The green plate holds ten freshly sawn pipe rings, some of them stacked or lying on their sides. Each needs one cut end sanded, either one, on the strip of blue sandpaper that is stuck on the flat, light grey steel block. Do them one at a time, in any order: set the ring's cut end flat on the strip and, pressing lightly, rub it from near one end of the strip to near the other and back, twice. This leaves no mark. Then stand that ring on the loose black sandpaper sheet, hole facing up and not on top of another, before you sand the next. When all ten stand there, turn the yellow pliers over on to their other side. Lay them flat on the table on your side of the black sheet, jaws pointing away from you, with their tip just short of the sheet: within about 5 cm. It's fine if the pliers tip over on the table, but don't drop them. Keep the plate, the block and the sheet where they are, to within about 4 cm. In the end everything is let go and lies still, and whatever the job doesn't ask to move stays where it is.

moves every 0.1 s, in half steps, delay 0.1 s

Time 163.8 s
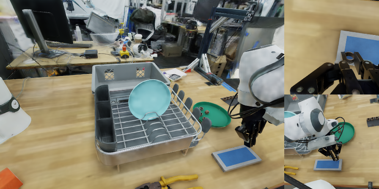C535 R609611329523593472410510457019e615451286

R498504471493488510490
R497508480496492507490
R494512485496496507490
R494516487498496507490
R495520491498498507490
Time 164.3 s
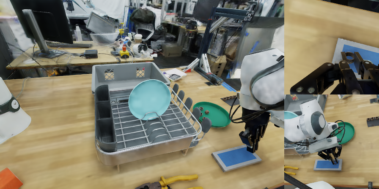C535 R609613325522592468414503450019e615452287

R496522495500498506490
R496520499500498506490
R495516504502498506490
R491512507504500505490
R490508509505500505490
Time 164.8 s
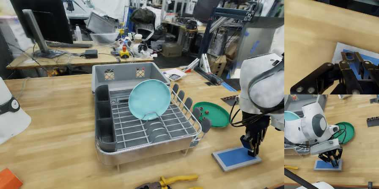C535 R610615323522591466415501448019e614453289

R490506507505500505490
R490504507505502505490
R491504507505502505490
R495504505504502505490
R498502501
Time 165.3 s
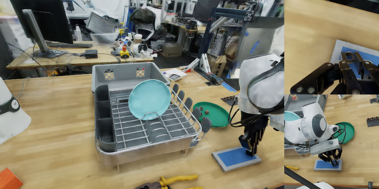C535 R609616324521592467415501448019e614453289

hold
R501500496
R501500496
R501500496500500500520
R501500496500500500520
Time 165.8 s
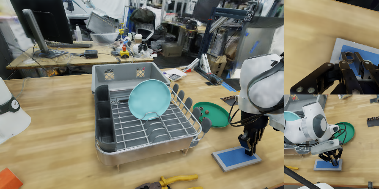C535 R608616325520593468414500449019e614453290

R501500496500500500520
R501498496500500500512
hold
hold
hold
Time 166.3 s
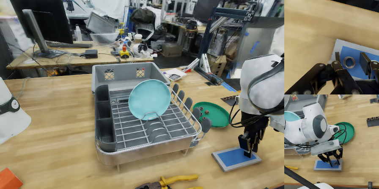C535 R609616324520593468414500449039e614453289

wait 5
R499490502513500509500
R497484505525500516500
R499484502535500521500
R499484496538498525500
R500486494541498526500
R500488494541498526500
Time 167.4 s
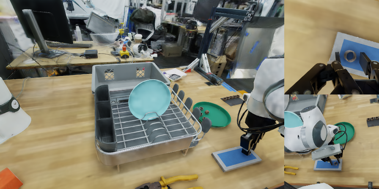C535 R607616327510598485414501449039e617451287

R504496493528498517500
R507502494515498510500
R506508498505498505500
R501506504
R499506504
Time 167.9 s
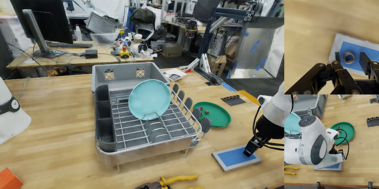C535 R608616325500600500414500449039e621449287

R499508502
R498508501
R498508501
R498508501
R501508502
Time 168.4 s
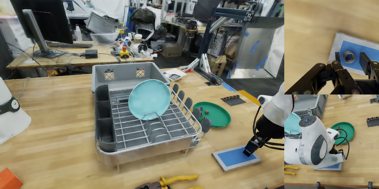C535 R608616326500600500414500448039e622450288

R501508502
R501506502
R499504502
R497502505
R497500505
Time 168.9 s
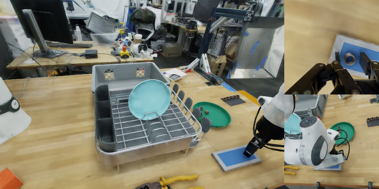C535 R608617325500600500415500448039e622450288

R497500503
hold
hold
hold
hold
R499500498500500500461
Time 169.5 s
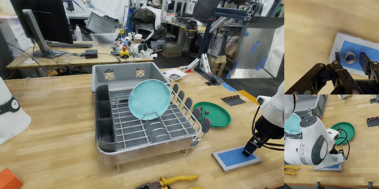C535 R608617326500600500415500448039e622450289

R499500498500500500461
R499500498500500500464
R499500498500502500475
R502500499500502500481
R502500499500500500481
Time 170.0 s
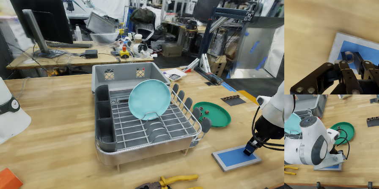C535 R608617326500600500415500448019e621450289

R500500500500500500481
R500498500
R500498500
R500498500
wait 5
R500502500
R500508500
R482514488
R464520477
R448522471
R437522468
R430522464
R426522465
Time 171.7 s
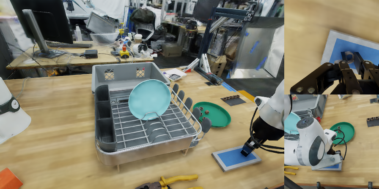C535 R603617325499600501415500448019e620450288

R426522467
R429522470
R432520471
R434518473495502497490
R435518475495502495490
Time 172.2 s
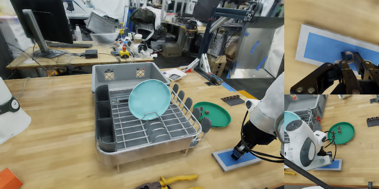C535 R592617321498600502415500447019e614451285

R435518475495504495490
R444516476495504495490
R453516480495504497490
R500508494495504497490
R541502505495504497490
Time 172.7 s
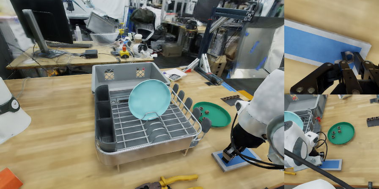C535 R583617318499600502415500447019e609451282

R561502512495504495490
R577502514495502495490
R582502512495500497490
R584502510
R583500506
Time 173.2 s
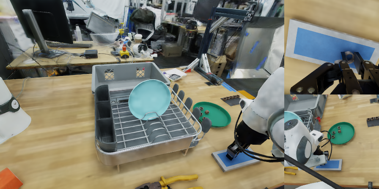C535 R591617322499600501414500449019e613451284

R580502504
R578502503
R573502502
R573502502
R573504502
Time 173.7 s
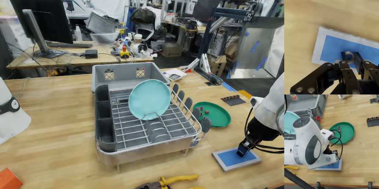C535 R601617324499600500414500449019e618451287

R565504501
R556502499
R513506486
R475508476
R452508470
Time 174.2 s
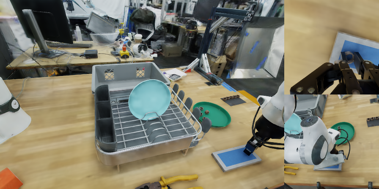C535 R608617326499600500414500449019e621450289

R436508466
R433508467
R434508471
R437512476e446512484
R441516481e447514488
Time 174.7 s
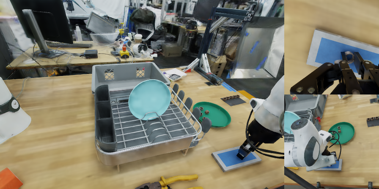C535 R598617321499600500415499447019e617450286

R442520485
R442520485
R441522483
R436522481
R440520479495502497490
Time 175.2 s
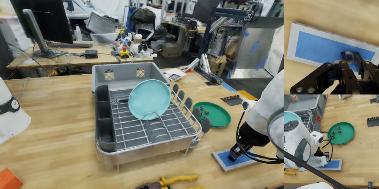C535 R589617319499600502415500447019e611451283

R447520480495502495490
R489512491495502495490
R532506501495504495490
R554506508495504497490
R570504512495504497490
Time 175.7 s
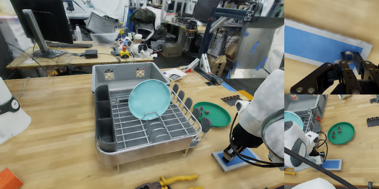C535 R584617319499600502415500447019e608452281

R583504514495502497490
R586504511495500497490
R583504508
R580504504
R578506503
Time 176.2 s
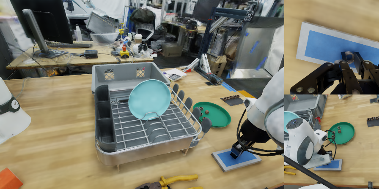C535 R594617323499600501414500449019e613451285

R575506502
R562504499
R557504496
R551504496
R548504495
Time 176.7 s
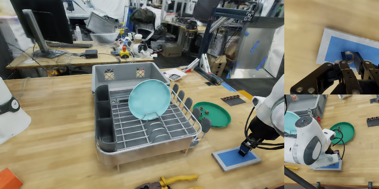C535 R603617325499600500414499449019e618451288

R546504493
R542504494
R542504494
R542504494
R540502493
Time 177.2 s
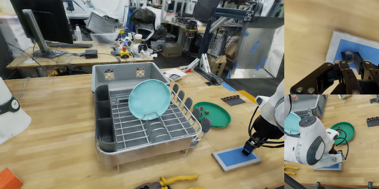C535 R606617326499600500414499449019e620450288

R535502492
R529502492
R524502491
R522502490
R500500500500500500490
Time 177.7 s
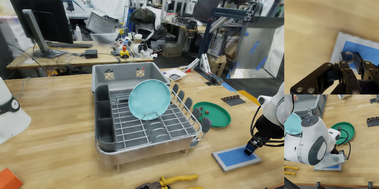C535 R608617326499600500414499449019e622450288

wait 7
R501472502
R501444502500498500490
R513434525500486500490
R521432544499476502490
R527440551499472502490
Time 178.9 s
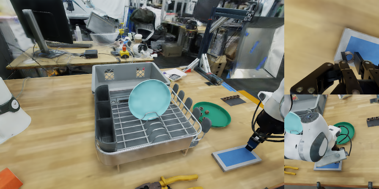C535 R610613330500600501416501445019e622448285

R537456564499466502490
R541468574498462501490
R541478574496462501490
R545484579496462499490
R547490585496460499490
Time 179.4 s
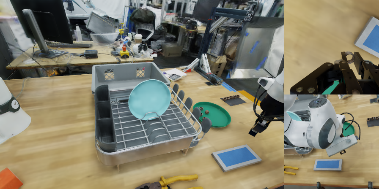C535 R616606342499600502429501430019e628446282

R544496583496460499490
R545502585496460499490
R545506587496460499490
R540508584496460499490
R538510585496460499490
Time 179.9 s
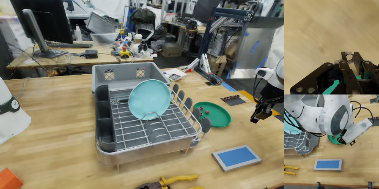C535 R626603357499600502447501415019e631447287

R537510587496458499490
R534510584496460499490
R535512588496460499490
R536512590496458501490
R533514588496460501490
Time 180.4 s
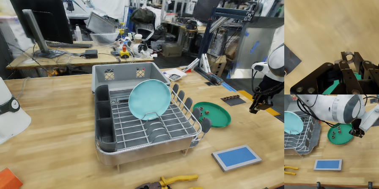C535 R634603371500600502468502405019e634451294

R534514590494460502490
R534516592494458502490
R531516589496460501490
R532518593496460501490
R534520592496458501490
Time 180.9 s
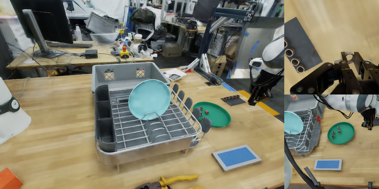C535 R643604386500600502491502400019e637457303

R531520589496460501490
R532524593496460501490
R530528593497458503490
R528528592495460504490
R525538582495462504490
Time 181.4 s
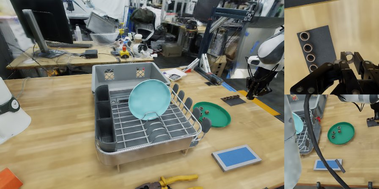C535 R651606401501600502514501401019e641465311

R521542573497466503490
R513546561497470503490
R506542550497474503490
R499532540497480503490
R494528529497486503490
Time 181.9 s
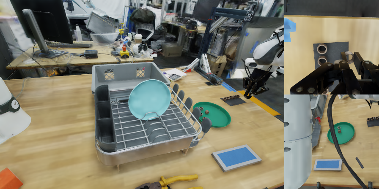C535 R657612411501600501531501405019e645474318

R493524519497492503490
R491524511497494503490
R491524507497494503490
R491524507497494503490e513520511
R491524507499494504490e515520510
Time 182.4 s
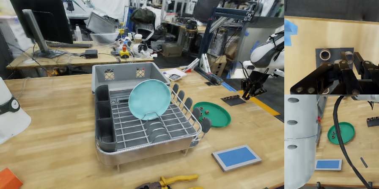C535 R658616413502600500534500406019e646478320

R492520508
R493514510
R491510513
R487506514
R485506513
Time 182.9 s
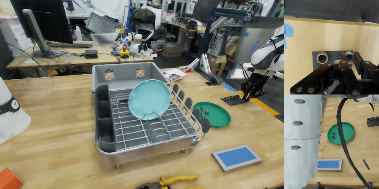C535 R658619412501600499534499406019e648480321

R487504512
R487506512
R491506511
R494504508
R497504505
hold
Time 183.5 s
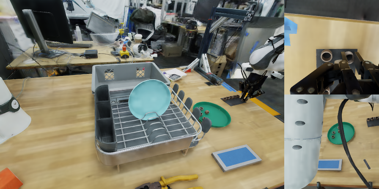C535 R657619414500600500536500407019e648481322

hold
hold
hold
hold
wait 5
R499498498500500500516
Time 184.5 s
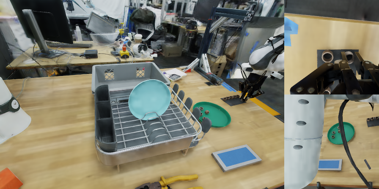C535 R657619414500600500536500407019e648481322

R499500498500500500516
R499490496499500498516
R498480494499500498508
R496452493
R493424490
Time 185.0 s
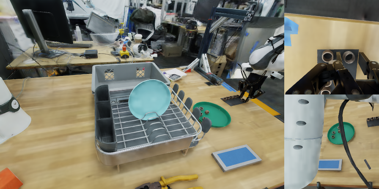C535 R657619414499600501536501407035e648480321

R468420474
R444426449
R422440430494502500500
R438460434493504498500
R437470432493504498500
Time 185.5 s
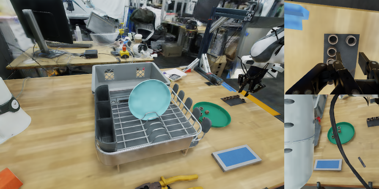C535 R650609413499600502538503407035e645474318

R437476431495504497500
R428478429495504497500
R444480443497506497500
R441480444499506496500
R438480443501506498500
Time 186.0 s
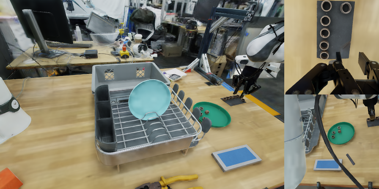C535 R637607405498600499538500407035e640468313

R430482437501504498500
R447482446
R445482445501504496500
R441484444501506496500
R431484438501506496500
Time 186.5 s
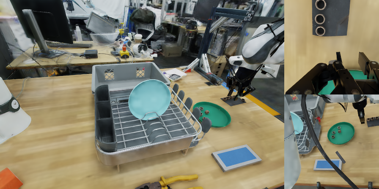C535 R625606398498600499538500407035e636464310

R446486449501504496500
R446488447
R443488445503504495500
R436490441503504495500
R451488451501504496500
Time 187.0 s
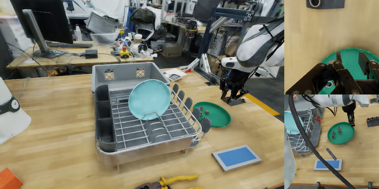C535 R610606389498600499537500407035e631461307

R448490448501504496500
R446490449503504495500
R436494443503504495500
R452494453503502495500e487482477
R449496450503502495500e486486479
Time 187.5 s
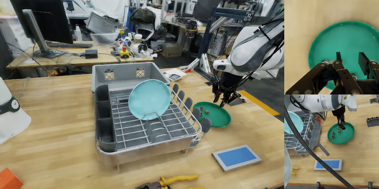C535 R599607383498600499537500407035e627460304

R452498453503504495500
R452500455503504495500
R455500457503504495500
R470496467503502495500
R482502474503502495500
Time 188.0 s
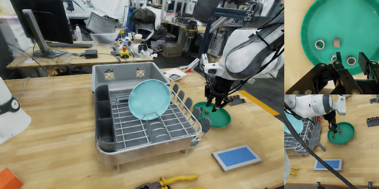C535 R588608376498600499537499407035e624460303

R490508480503502495500
R493512481503504495500
R493514483503504495500
R492518486
R492518488
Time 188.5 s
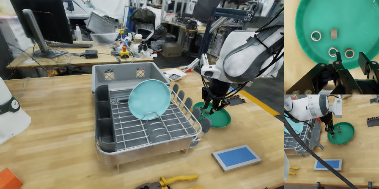C535 R585609373498600499537499407035e622460303

R492520488
R493520490
R495518491
R498514494
R503508497
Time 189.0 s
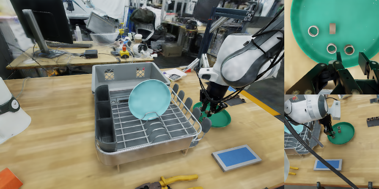C535 R582612371498600498537499407035e620461303

R506506498
R506504500
R506504500
R506504498
R503504497
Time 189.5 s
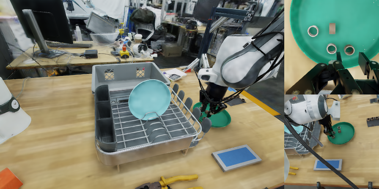C535 R582612371499600499536500407035e620461304

R503502497
hold
hold
hold
hold
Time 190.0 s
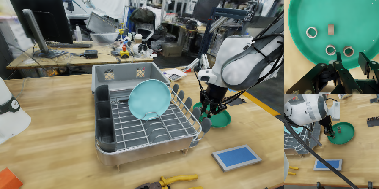C535 R583613371500600500536500407035e619462303

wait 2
R499510502
R499518502
R499526504
R501528502
R501528502
R501526502
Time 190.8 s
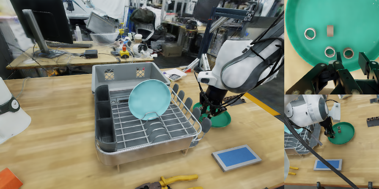C535 R583615370500600500536500407035e619463304

R499520504
R499518502
R501516502
R499512502
R499510502
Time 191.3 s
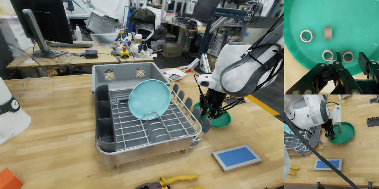C535 R584618370500600500536500407035e618464306

R497506503
R497504505
R497504505
R497504505
R497504505
R497504505
R497502505
R499502504
hold
